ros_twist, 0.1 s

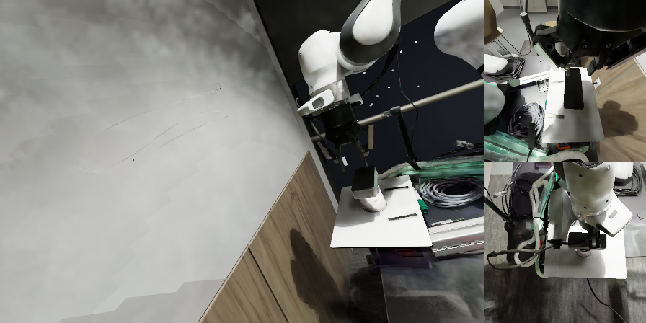R 328 51 202, 2 15 -99, 100 -1 2, 49. Camera 238 599 437, 60 -78 -17, -76 -48 -45

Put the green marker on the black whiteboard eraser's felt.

twist: {linear: {x: -0.024, y: 0.038, z: 0.010}, angular: {x: -0.69, y: -0.05, z: 0.00}}
gripper: {position: 0.025}
